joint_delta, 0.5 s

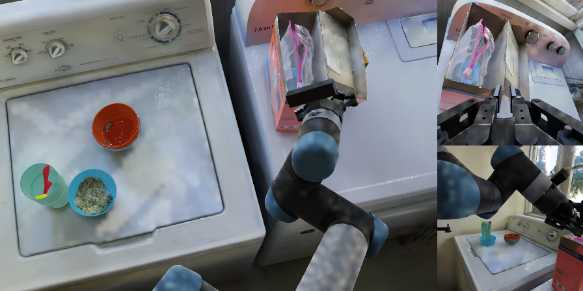R joints -225 -75 114 -180 -79 -46, 596 -341 265, 67 -40 -62, -9 -88 47, 13. Camera 151 -12 1274, 35 -7 -94, -19 -98 0

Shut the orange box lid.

R411676598065590349488
